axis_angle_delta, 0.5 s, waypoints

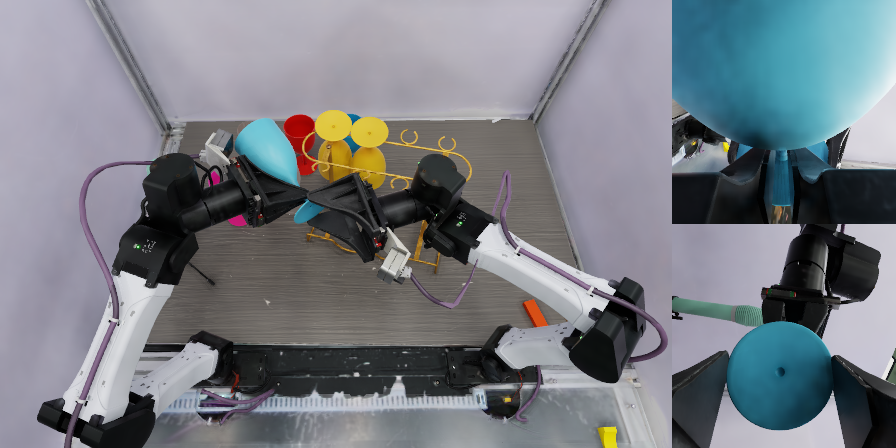R 168 66 412, -32 95 4, -7 -6 100, 75. L 199 95 419, 53 -83 -19, 0 -22 97, 9. Camera -170 25 965, 50 2 -87, -1 -100 -2

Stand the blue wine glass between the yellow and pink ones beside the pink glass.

right rotation: -0.32 0.94 0.06 0.2; gripper: 8.7
left position: 0.0 0.0 0.1; gripper: 0.0
